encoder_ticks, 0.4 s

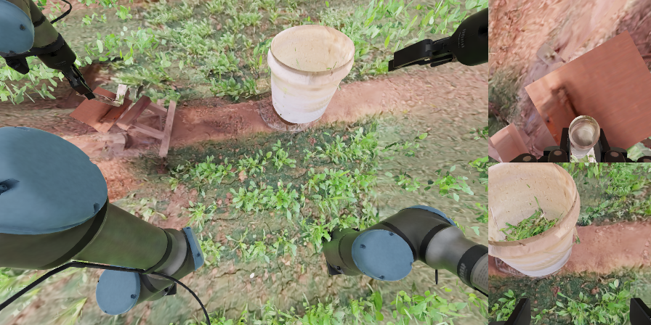R joints -73 -54 -110 -77 82 15, 378 -392 449, 52 0 -85, -1 -100 -1, 88. L joints -67 -102 -82 -87 96 -96, 569 455 285, -7 12 -99, 88 47 0, 24. Camera 70 -10 775, 37 -1 -93, -11 -99 -3
1223,1437,795,1171,2983,2224,88,1283,883,1110,1059,3140,957,24

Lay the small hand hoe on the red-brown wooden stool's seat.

1223,1437,795,1171,2983,2224,88,1336,904,1059,1099,3081,1012,0
